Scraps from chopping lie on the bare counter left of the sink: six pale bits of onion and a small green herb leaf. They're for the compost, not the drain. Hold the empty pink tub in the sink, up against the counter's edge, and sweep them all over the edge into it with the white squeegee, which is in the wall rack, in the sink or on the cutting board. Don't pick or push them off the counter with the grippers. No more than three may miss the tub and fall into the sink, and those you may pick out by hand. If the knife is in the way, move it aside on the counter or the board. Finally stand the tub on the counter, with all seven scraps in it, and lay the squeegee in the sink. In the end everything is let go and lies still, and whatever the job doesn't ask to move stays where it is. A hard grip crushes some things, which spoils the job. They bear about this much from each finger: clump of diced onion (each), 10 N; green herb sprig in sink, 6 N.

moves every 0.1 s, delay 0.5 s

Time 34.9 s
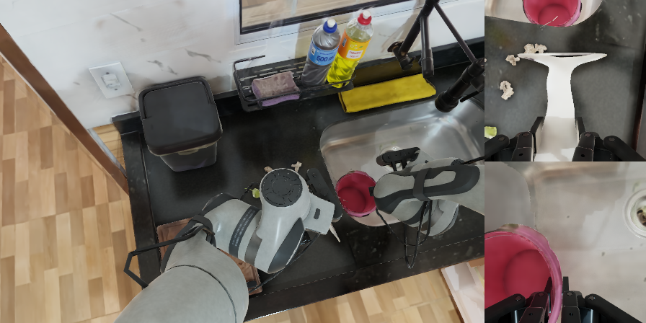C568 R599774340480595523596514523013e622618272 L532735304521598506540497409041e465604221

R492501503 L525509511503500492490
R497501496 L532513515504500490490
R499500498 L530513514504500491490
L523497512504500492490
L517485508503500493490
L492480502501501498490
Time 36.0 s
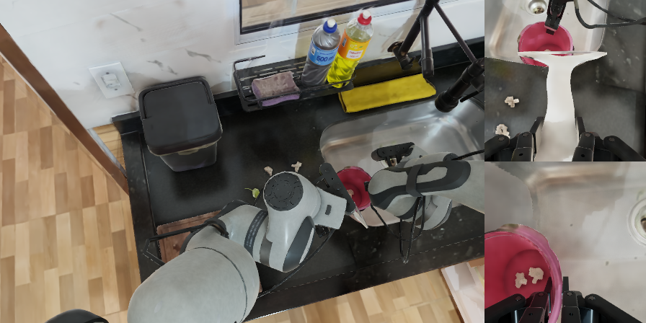C568 R596775344481595523596514523013e619619274 L546734311537592514540497408041e465608227

L466495501499504504490
L467495501499504504490
L466496501499503504490
L466496501498503504490
L467496501498504504490
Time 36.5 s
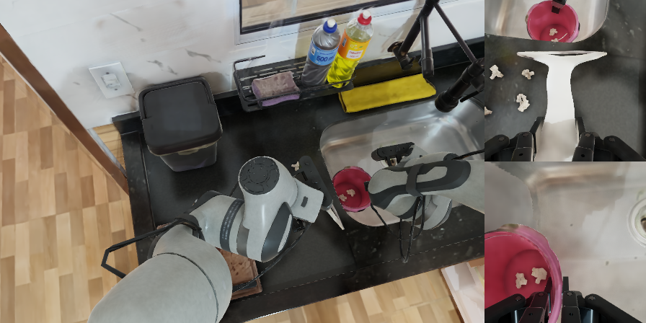C568 R596774344481595523596514523013e619619274 L526731312529595508534497406041e459603222

L467496501499504504490
L468498502499504504490
L468500501499504504490
L481507500499502502490
L494512500
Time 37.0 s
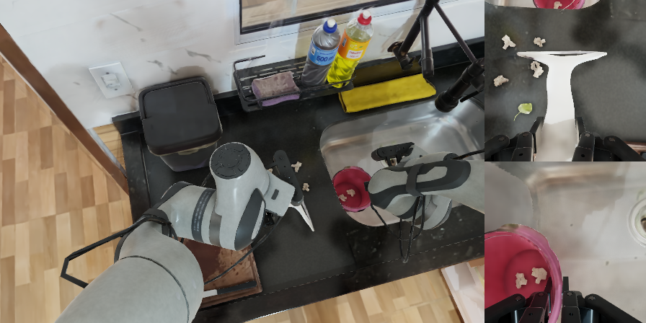C568 R596774344481595523596514523013e619619274 L510729313522597504529497404041e455601220

L502517499
L501518502
L512510505
L527503508
L537501510
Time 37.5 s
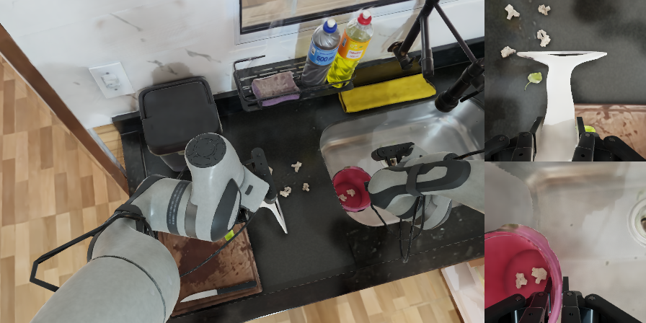C568 R596774344481595523596514523013e619619274 L498730314518598501525497403041e453601219

L533501510
L525501510
L524501508
L520501506
L510501504
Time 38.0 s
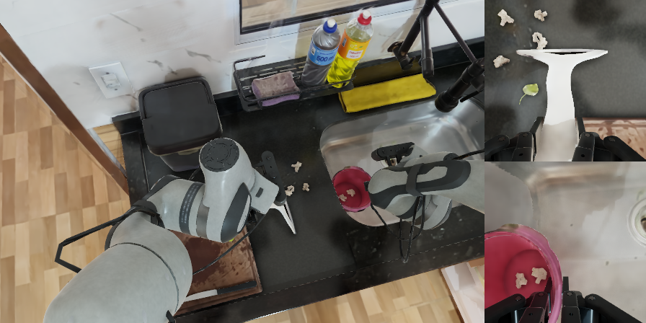C568 R596774344481595523596514523013e619619274 L509735316518598502524497403041e456605225

L507500503
L508500503
L511501504
L509501503
L506501503
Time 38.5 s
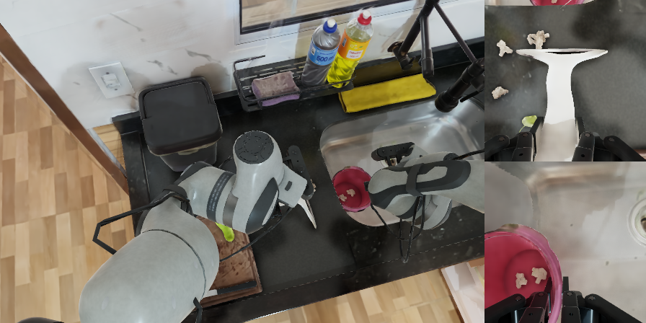C568 R596774344481595523596514523013e619619274 L519735319518598502525497403041e459608229

L507500502
L508501503
L507501503
L503501502
hold
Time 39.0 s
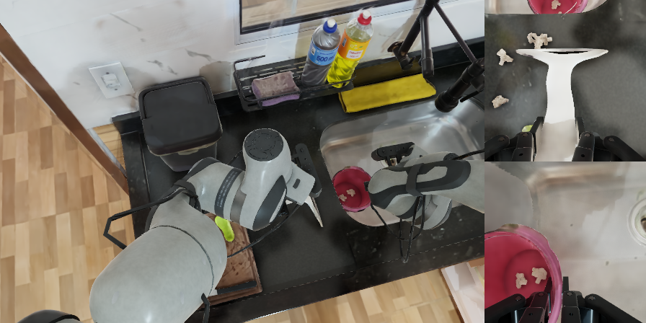C568 R596774344481595523596514523013e619619274 L522735320518598502525497403041e461610230

hold
hold
R502500500 L501500500
R506500501 L502500501
R504500509 L502500501
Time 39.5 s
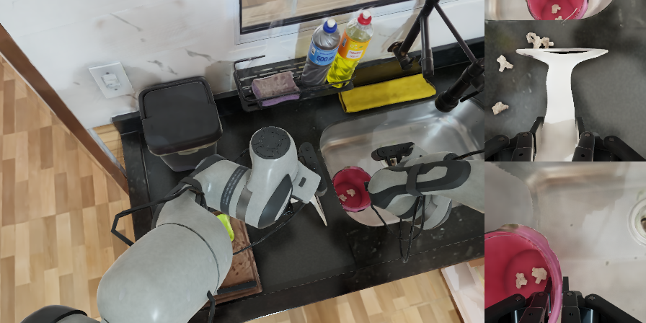C568 R596774344481595523596514523013e619619274 L525736321518598502525497403041e462611231

R501500517 L502500501
R498501522 L502500501
R498502521 L502500501
R500502511 L514505504501500496490
R498501503 L525509507502500492490
R500502498 L534513509503500489490
R500501499 L532512509503500489490
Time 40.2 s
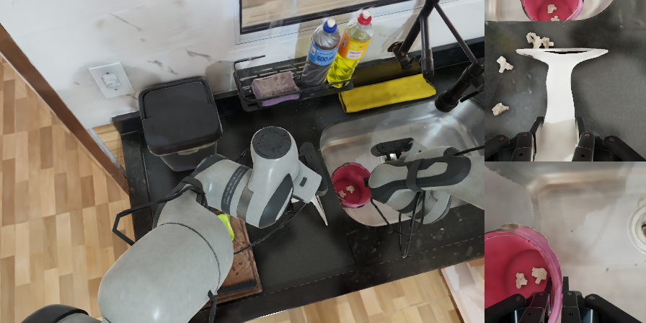C568 R594774350480595523596515524013e618620275 L526736321518598502524497403041e462612232

R500502499 L520494506502501492490
R500502499 L509478503501501494490
L486475502500499499490
L472485499498499503490
L466496499498499505490
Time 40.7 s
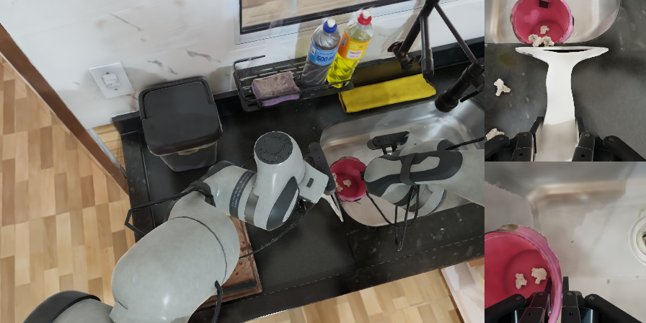C568 R594774352480595523596514524013e616621276 L539740324531595505524498403041e462614235

L468495502499499504490
L467494501499498504490
L466495501499499504490
L467496501499499504490
L467496501499499504490
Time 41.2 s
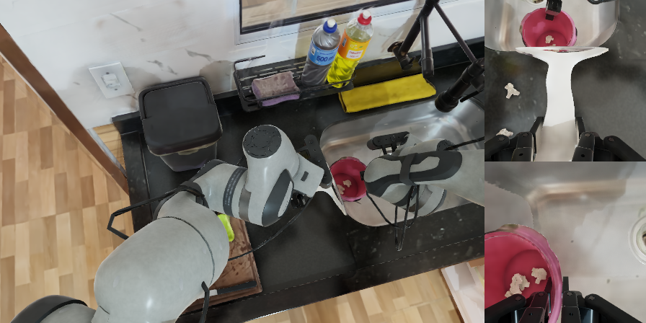C568 R594774352480595523596514523013e616621276 L529733326529595505526497403041e459612233

L466496501499499505490
L467495502499498504490
L468495501499498504490
L467496501499499504490
L467496501498499504490
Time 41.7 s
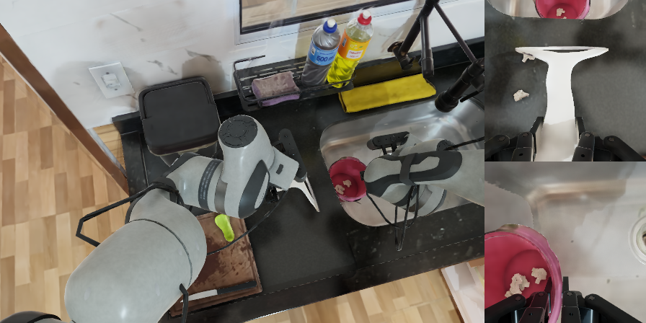C568 R594774352480595523596514523012e616621276 L513731327523597504529497404041e455609230

L467496502498499504490
L478503501499499503490
L490510500
L500517499
L500518501
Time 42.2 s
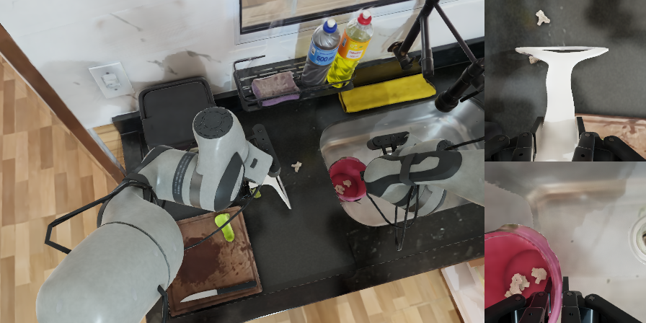C568 R594774352480595523596514523012e616621276 L495729329515599502532497405041e453607228

L510511505
L521504508
L531502511
L531501512
L529501514
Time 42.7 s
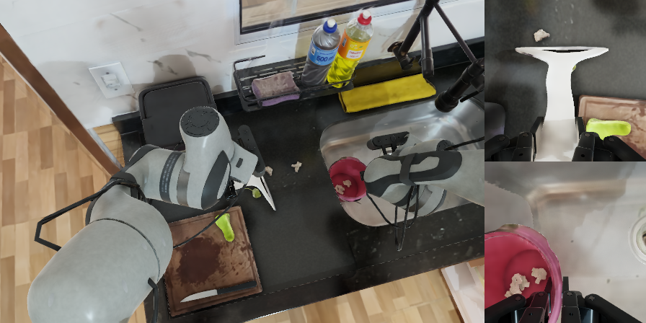C568 R594774352480595523596514523012e616621276 L489735329512599501533497406041e452608230

L531500513
L529500512
L523500510
L517500508
L509500505
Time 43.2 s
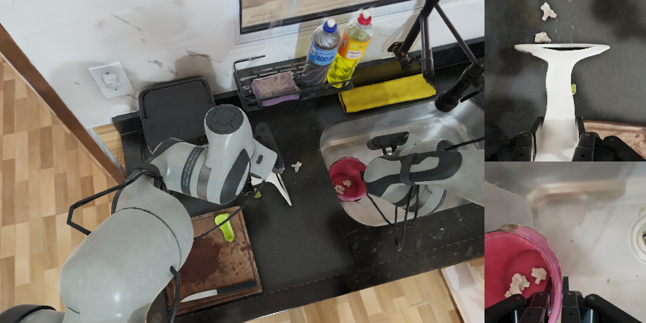C568 R594774352480595523596514523012e616621276 L505736334512599502533497406041e456614235

L508500504
L508500504
L511500504
L509500503
L507499503
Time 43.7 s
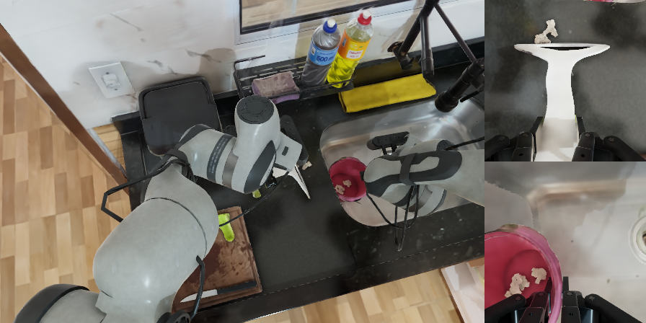C568 R594774352480595523596514523012e616621276 L515736338512599501533497406041e461619239

L506500503
L507500503
L507500503
L503499503
L501500501
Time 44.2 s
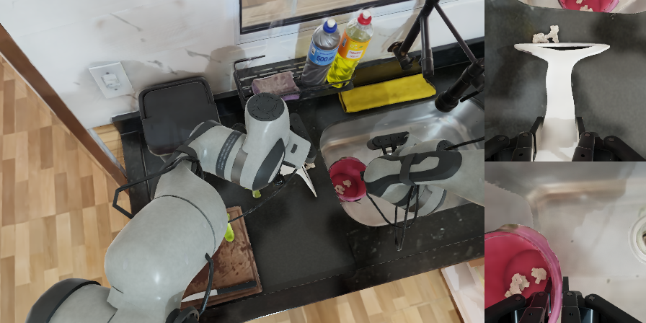C568 R594774352480595523596514523012e616621276 L518736339512599501533497406041e463621241

hold
hold
hold
hold
R503501500 L501500500
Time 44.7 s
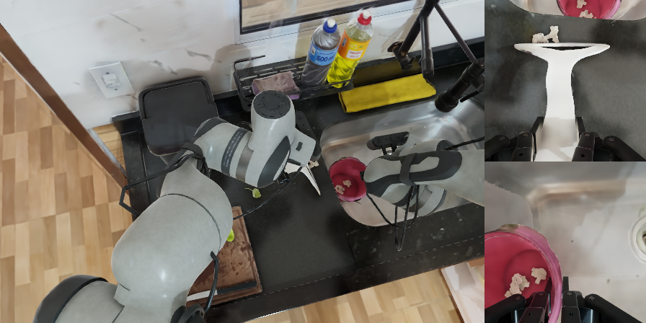C568 R594774352480595523596514523012e616621277 L521736340512599501533497406041e464622241

R507501501 L502500501
R503501514 L502500501
R499500529 L502500501
R495500538 L502499501
R496501535 L502499501
R498501533 L502500501
R497500534 L501500501
R498500521 L514505506502500496490
R499501505 L527510510503500492490
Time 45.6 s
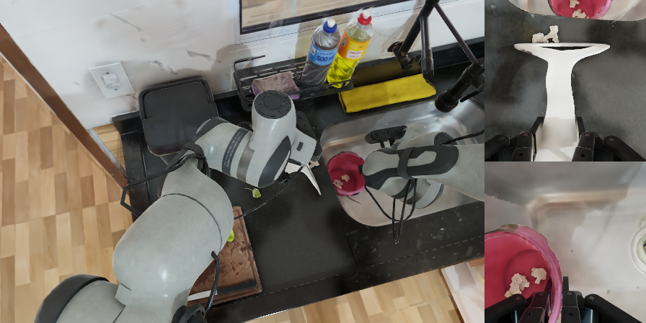C568 R592774361480595523596515524013e614623279 L521736341512599502533497406041e464622242

R501501497 L534514511504500489490
L530514512503501489490
L513492506502501493490
L499474500501500497490
L481472492500501501490
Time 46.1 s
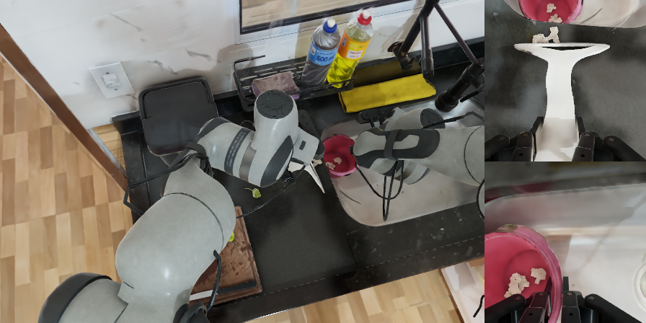C568 R589775372480595523596514523013e609628283 L528738343517598504533498406041e464624243

L471487485499502502490
L467501486498501502490
L468499487499501502490
L470494486499502503490
L469495484499501503490
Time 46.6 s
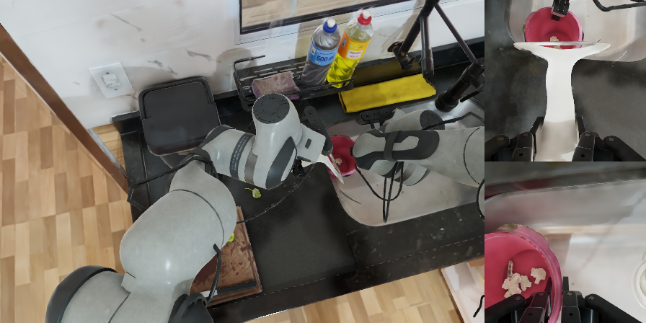C568 R589775372480595523596514523013e609628283 L530733344526596507532498405041e462624243

L467497486499501503490
L467497487500502503490
L471496488
L476497489500501502490
L481499491
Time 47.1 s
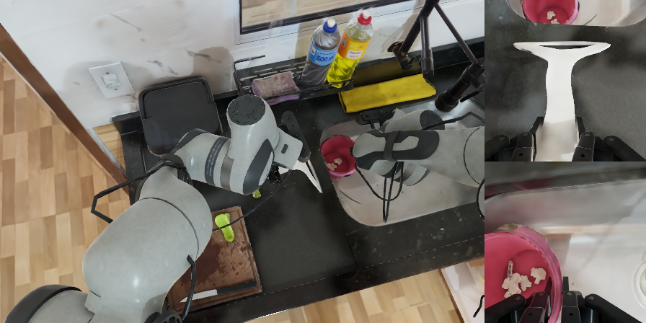C568 R589775372480595523596514523013e609628283 L515732338521598505531498405041e457616238

L490499495
L491499495499501501490
L491498495
L489498495
L490498496500500501490
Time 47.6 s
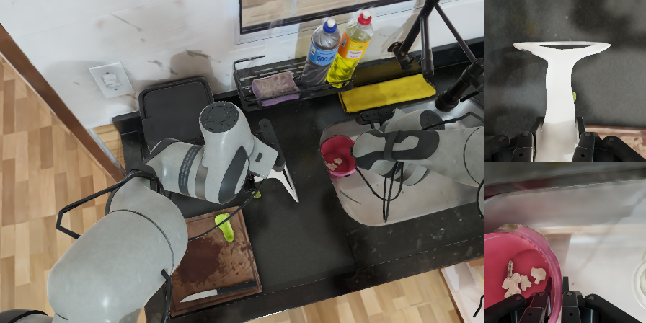C568 R589775372480595523596514523013e609628283 L501731333517598504529499404041e453610232

L493499496
L494499496
L492498497500501501490
L492499497
L496499498
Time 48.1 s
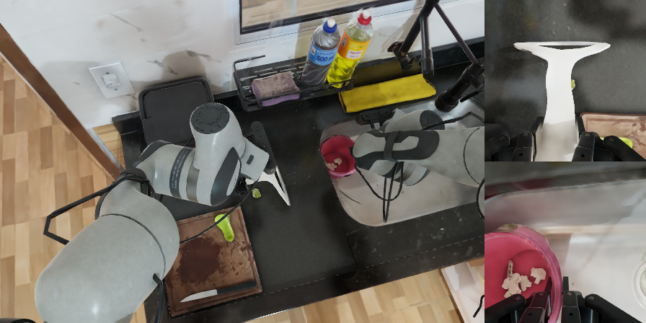C568 R589775372480595523596514523013e609628283 L496731331516599503528498404041e451609230

L498499498
L499499499
hold
hold
hold
